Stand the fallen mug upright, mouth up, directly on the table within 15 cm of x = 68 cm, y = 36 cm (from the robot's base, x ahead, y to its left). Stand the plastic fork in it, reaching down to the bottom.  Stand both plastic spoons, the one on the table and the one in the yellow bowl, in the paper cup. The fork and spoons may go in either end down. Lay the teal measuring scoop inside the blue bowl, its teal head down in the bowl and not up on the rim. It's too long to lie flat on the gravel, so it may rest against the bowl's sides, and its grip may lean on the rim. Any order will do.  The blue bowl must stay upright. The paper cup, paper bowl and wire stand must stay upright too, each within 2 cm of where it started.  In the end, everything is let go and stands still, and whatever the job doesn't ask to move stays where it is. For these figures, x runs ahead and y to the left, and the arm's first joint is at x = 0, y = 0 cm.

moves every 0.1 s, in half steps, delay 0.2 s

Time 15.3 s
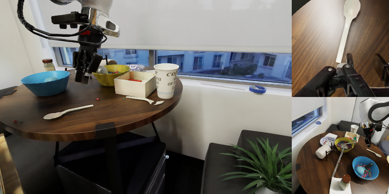C525 R447543369474590466423502564035e396424314

R513526494502520505500
R508522495502518505500
R506520494503516503500
R506518496503514503500
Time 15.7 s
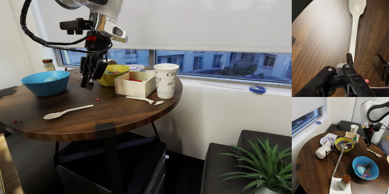C525 R451547366470590468431503572035e399425315

R503516497503512503500
R503514497504512506500
R503514497504512506500
R503512499505510504500
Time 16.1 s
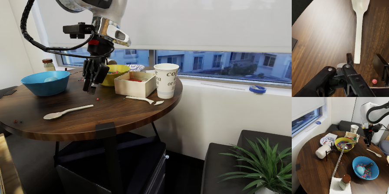C525 R453549364469590469434503575035e400425316

R499508502503508503500
R496504505503506503500
R495502507503506503500
R495502507503506503500
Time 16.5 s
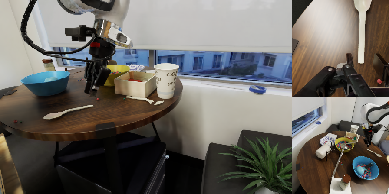C525 R454551363468590470436503577035e401425316

R495502507503506503500
R496502505503504503500
R497502503
hold
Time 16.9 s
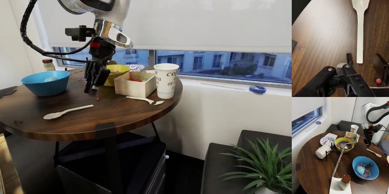C525 R453551364467590472438502578035e401425316

hold
hold
hold
hold
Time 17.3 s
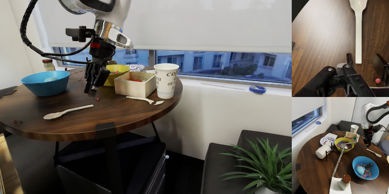C525 R453551364466590472439501579035e401425316

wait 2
R493516495
R484532492501500503500
R479542488
R477546487
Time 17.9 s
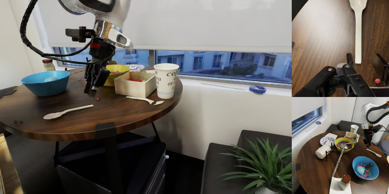C525 R453552364466590473439501579035e401425317

R483538488
R486532491
R489524494
R491518495
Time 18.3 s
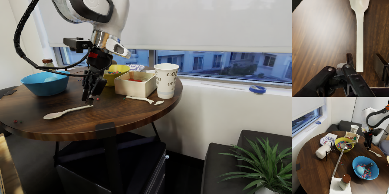C525 R450558362465590473439500579035e402426318

R492512497
R494506498
hold
hold
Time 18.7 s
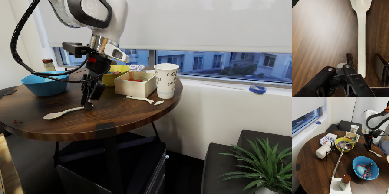C525 R449561361465590473439500579035e403426318

R498502499500500500464
R498502499500500500464
R496502499500500500468
R496498499500500500477
